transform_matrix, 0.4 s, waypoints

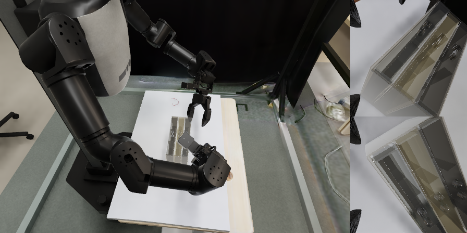R 376 -150 83, -19 50 -85, 57 76 32, 92. L 375 35 91, -14 -66 -74, -62 64 -45, 92. Camera 331 -637 908, -6 66 -75, 100 9 0
right matrix: -0.802 0.567 -0.187 0.376 0.419 0.757 0.501 -0.150 0.426 0.323 -0.845 0.083; gripper: 0.092
left matrix: -0.769 -0.624 -0.142 0.375 -0.395 0.638 -0.661 0.035 0.503 -0.452 -0.737 0.091; gripper: 0.092

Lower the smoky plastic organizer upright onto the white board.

right matrix: -0.757 0.626 -0.190 0.372 0.454 0.712 0.536 -0.168 0.471 0.320 -0.822 0.083
left matrix: -0.774 -0.615 -0.151 0.363 -0.384 0.645 -0.661 0.033 0.503 -0.454 -0.736 0.091
